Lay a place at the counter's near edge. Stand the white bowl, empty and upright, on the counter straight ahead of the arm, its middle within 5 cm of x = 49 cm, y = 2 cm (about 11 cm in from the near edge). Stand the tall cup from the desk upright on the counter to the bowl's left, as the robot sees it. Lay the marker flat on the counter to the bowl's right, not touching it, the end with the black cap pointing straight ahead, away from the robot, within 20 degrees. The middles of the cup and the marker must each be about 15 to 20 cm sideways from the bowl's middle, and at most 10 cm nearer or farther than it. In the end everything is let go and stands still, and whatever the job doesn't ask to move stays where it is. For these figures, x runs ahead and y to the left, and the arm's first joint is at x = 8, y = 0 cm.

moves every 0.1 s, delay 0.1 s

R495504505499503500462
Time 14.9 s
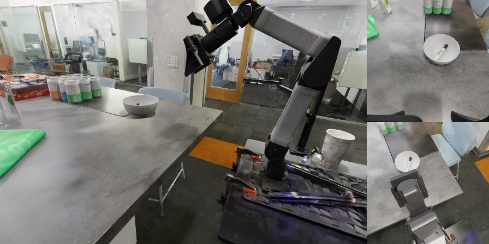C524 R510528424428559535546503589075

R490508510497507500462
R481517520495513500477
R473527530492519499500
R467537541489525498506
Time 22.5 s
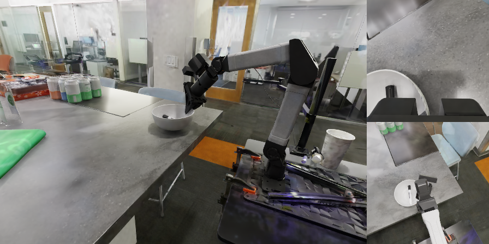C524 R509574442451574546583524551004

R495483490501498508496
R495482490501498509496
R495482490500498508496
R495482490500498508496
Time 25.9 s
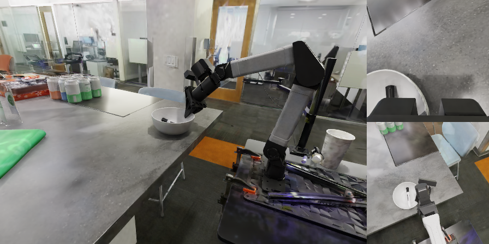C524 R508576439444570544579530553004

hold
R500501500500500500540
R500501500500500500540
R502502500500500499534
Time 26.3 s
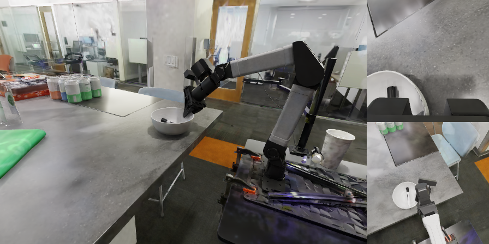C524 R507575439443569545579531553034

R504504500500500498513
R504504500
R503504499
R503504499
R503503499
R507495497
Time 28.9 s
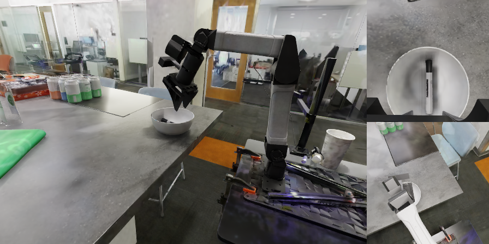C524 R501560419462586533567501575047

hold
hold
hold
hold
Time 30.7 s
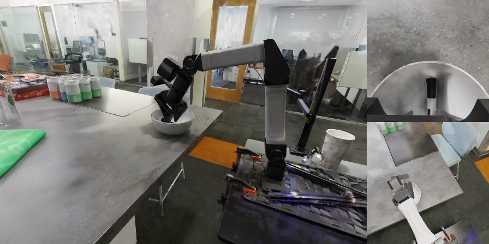C524 R492578425459585535566501575047

R507511500497501498500
R506508501
R503505500
R501502500
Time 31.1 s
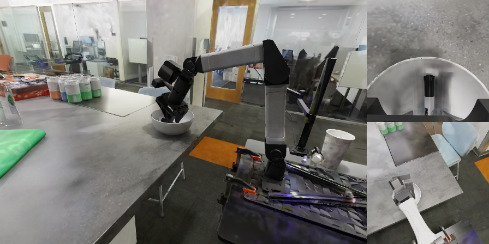C524 R494580425461586533566501575047

hold
hold
hold
R500500500500500500460
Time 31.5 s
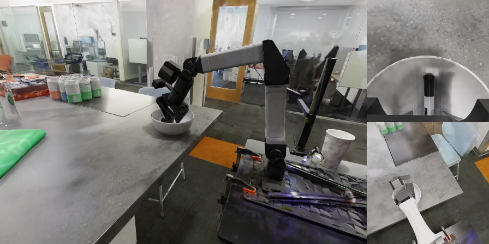C524 R494580425461586532566502575047

R500500500500500500460
R500500500500500500469
R500500500500500500488
R500500500500500500488
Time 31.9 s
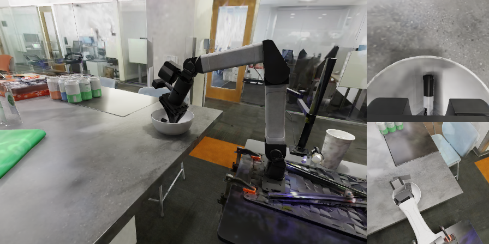C524 R494580425461586532566502575013

R500500500500500500488
R500490500
R500480500
R499463501
R494448502501500503490
R490448503502500505490
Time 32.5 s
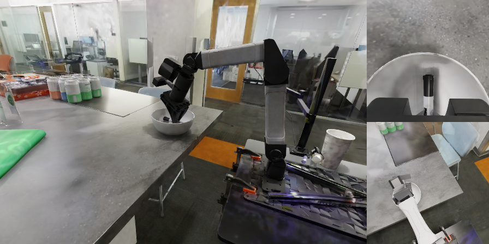C524 R496574425465588531566500575013

R490456503502500505490
R493475502502500503490
R495488502
R497493501
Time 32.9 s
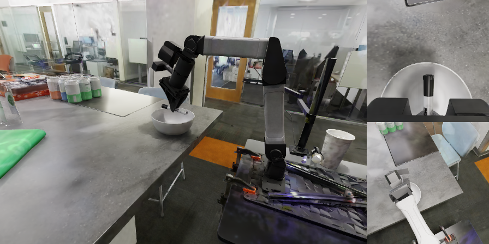C524 R494564425462587532566501575013

R497493501
R497492501
R497492501
R497493501
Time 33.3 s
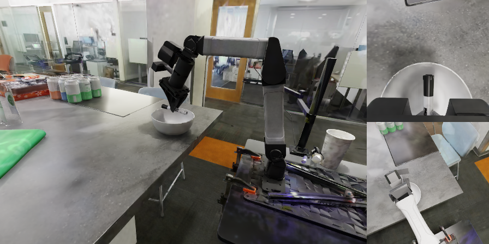C524 R494564425462587532566501575013

R498495501
R499497501
hold
hold
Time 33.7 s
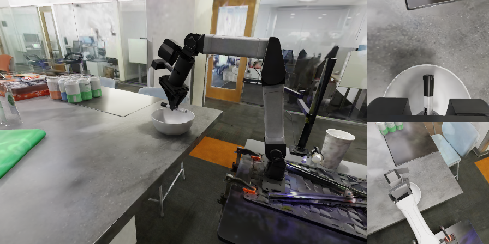C524 R494563426461586533566501575013

hold
hold
hold
R502501510500498500490
R504501520500496501490
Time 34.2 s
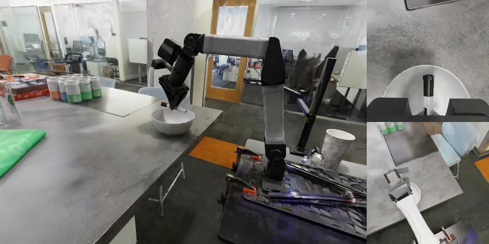C524 R494563426461586533566501575013

R510501539500492501490
R515502554500488502490
R523505563500483501490
R526506566500479502490
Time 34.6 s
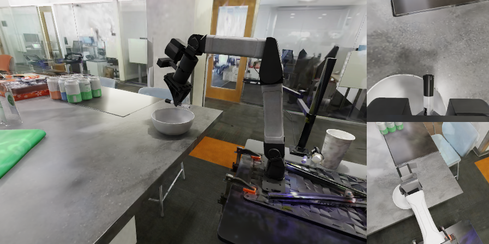C524 R500563444460585533564500577013

R526515558500478502490
R522523550501478504490
R515539530500481503490
R512555513498484500490
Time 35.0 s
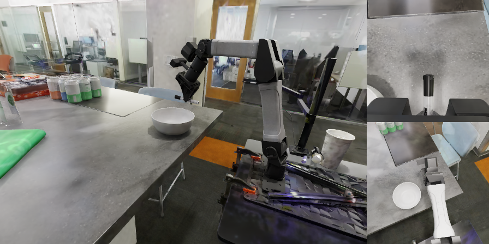C524 R509567465452582531553499584013

R508554498496488498490
R504544492496491499490
R502530492497494500490
R502523493497496500490
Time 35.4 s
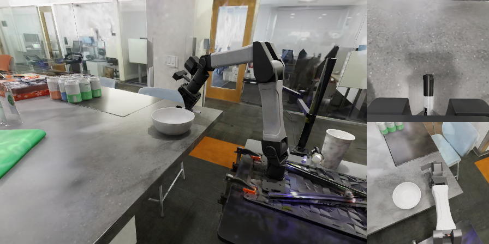C524 R510581466451583526546500589013

R503516494497497500490
R503513494497498500490
R503511494497498500490
R504511495497498500490
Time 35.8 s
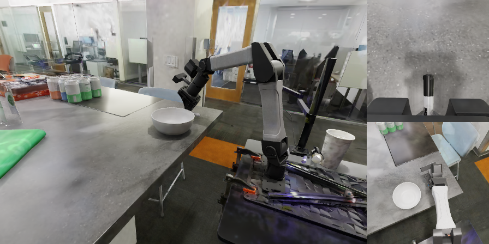C524 R510583466450583525545500589013

R504510495497498500490
R504510495497499499490
R503508495
R501504497
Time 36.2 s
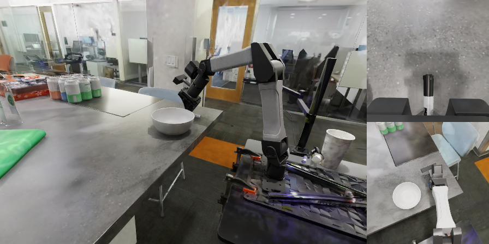C524 R511584465451584523544502590013

R501503498
R501503498
R501503498
R501503498
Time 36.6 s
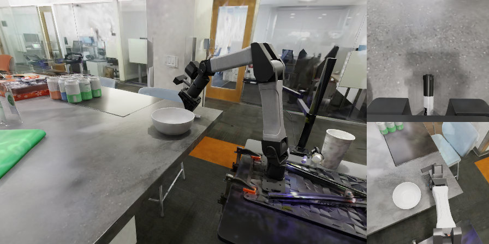C524 R511584465450584523544502590013

R501503498
R501503498
R501503498
R501503498
R501503498
R501503498
R501502498499500500524
R501503498499500500524
R501503498499500500522
R498503491
R497503490498498499500
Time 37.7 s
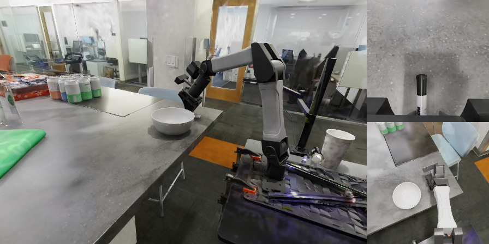C524 R512584467450583525546501589036

R497503491
R498503491
R499492490
R501482490
R507463491498500500500
R511444496501502502500
R526437508506509506500
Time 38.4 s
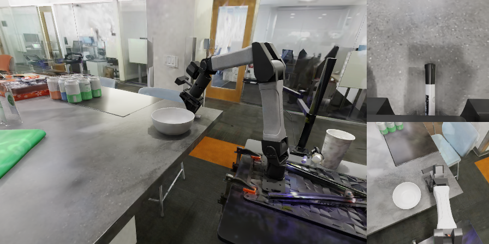C524 R517583460457589514545507589036

R538433520511516510500
R559441520512524511500
R572456514511528509500
R575470504508530507500
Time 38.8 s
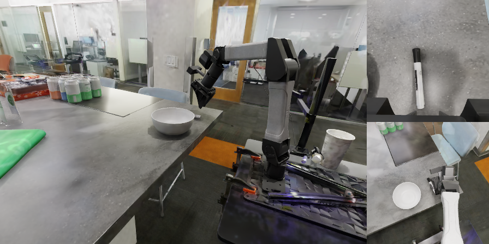C524 R533570462455585527560506580036

R574475500508530506500
R573474494509532505500
R573472490510533505500
R570472483511534504500
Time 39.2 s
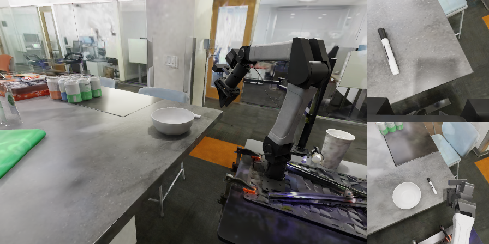C524 R557568458463583542581508558036

R569474476510534503500
R565477469509535502500
R563477467510536502500
R560479467510538501500
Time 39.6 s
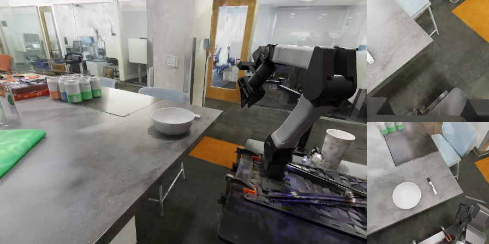C524 R578565446477580556596509526036

R559480467510539500500
R557483468508540499500
R556485469507541499500
R555486470507541498500
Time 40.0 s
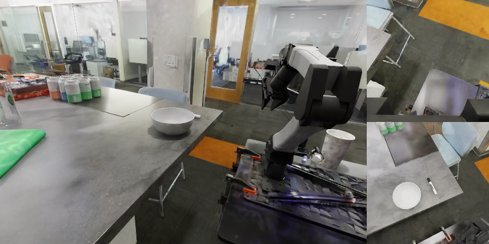C524 R596562434502577564598510485036

R554487470506541498500
R551489468506541497500
R550490467505540497500
R545490463505539497500
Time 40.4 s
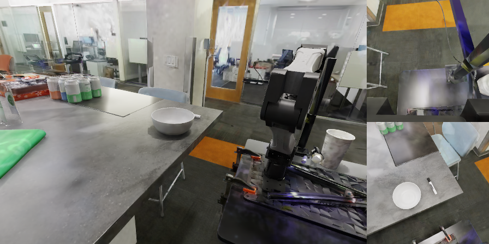C524 R614562423531576557580511441036

R542490460505539497500
R544492460503537498500
R547492462502535499500
R560493477500527501500
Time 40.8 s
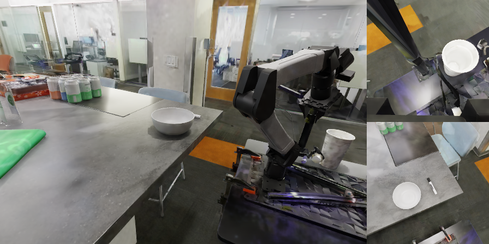C524 R628563409551576539546514412036

R571494489498520504500
R575490498497514504500
R575485499496512502500
R562480498497509497500
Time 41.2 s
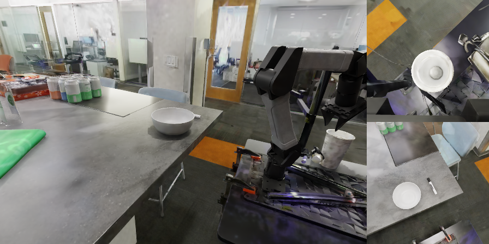C524 R649569409541586529531516406036

R552478496498508494500
R533478493499507493500
R523477493499506492500
R517477493500505491500
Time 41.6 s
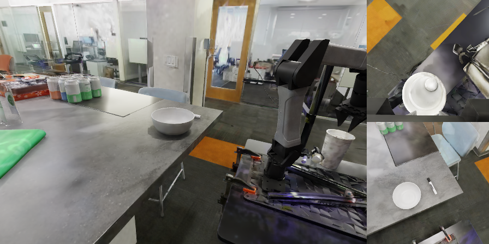C524 R658569410540588527528516405036

R516478494500505491500
R515479494500505491500
R515479494499504491500
R513481495499504492500
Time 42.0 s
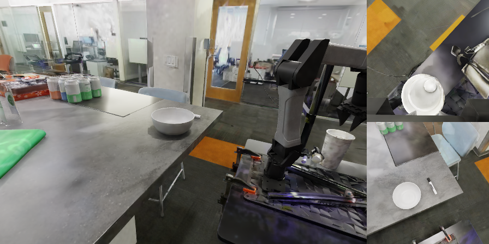C524 R659567409543587526527515405036

R509487497500502494500
R504493498500501497500
R500496499
R500496500
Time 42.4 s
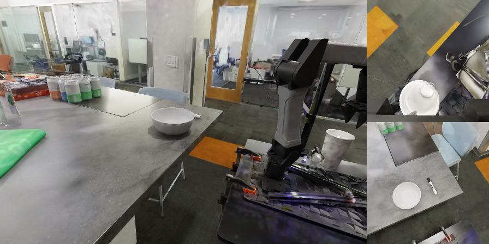C524 R662565408547585524525513404036

R499497500
R499498500
R498499500
hold
hold
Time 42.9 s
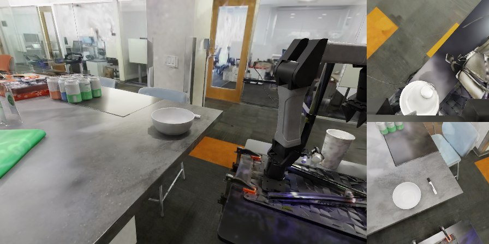C524 R662564408548584524526513404036

hold
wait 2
R496504497500505500500
R492507494500510500500
R486517489500518501500
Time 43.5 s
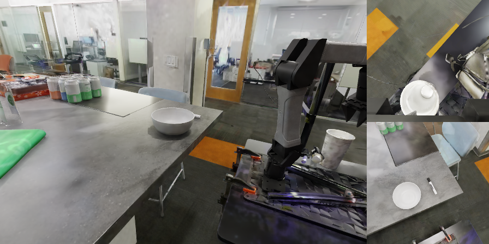C524 R661563408550583524523513404036

R482528486500524503500
R491544490500521504500
R503554494500516504500
R508555499499510505500
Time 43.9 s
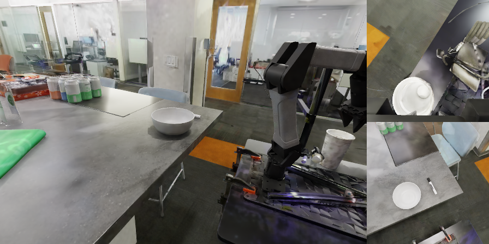C524 R660571405556581515505514401036

R506553500499505507500
R504545501499503507500
R501538501499502506500
R497528501499501505500
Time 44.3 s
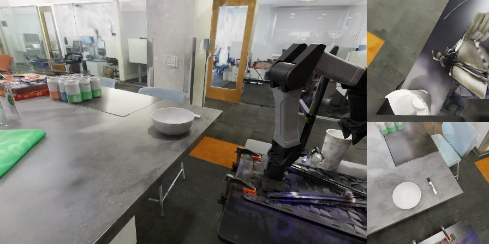C524 R664582405556582512501514401036

R495522501499501505500
R494518500499501506500
R494517500499501505500
R494517500499500505500
